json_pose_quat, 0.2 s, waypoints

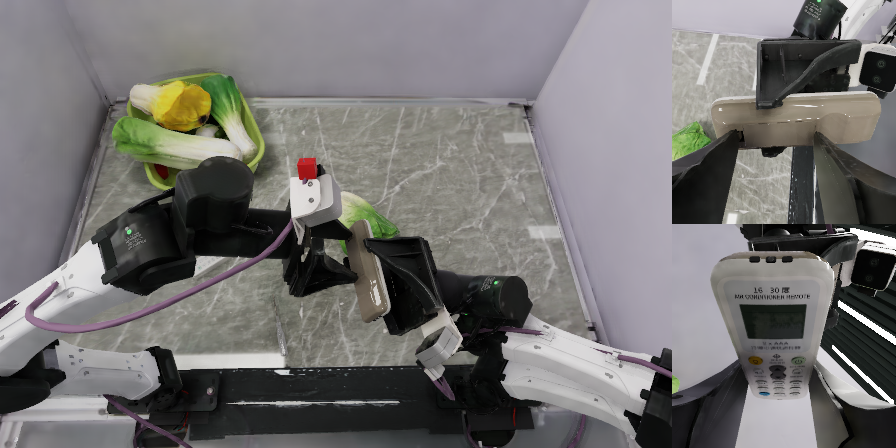R 88 -44 400, -14 85 50, 9 -49 87, 49. L 92 -23 419, 7 -96 -26, -99 -9 5, 60. Camera -186 11 961, 51 -3 -86, -2 -100 3
{"right": {"position": [0.088, -0.044, 0.400], "rotation": [0.072, 0.039, -0.498, -0.863], "gripper": 0.049}, "left": {"position": [0.092, -0.023, 0.419], "rotation": [0.424, 0.596, -0.524, 0.436], "gripper": 0.060}}

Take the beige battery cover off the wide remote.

{"right": {"position": [0.086, -0.043, 0.399], "rotation": [0.080, 0.038, -0.505, -0.859], "gripper": 0.006}, "left": {"position": [0.078, -0.024, 0.418], "rotation": [0.430, 0.593, -0.528, 0.430], "gripper": 0.061}}
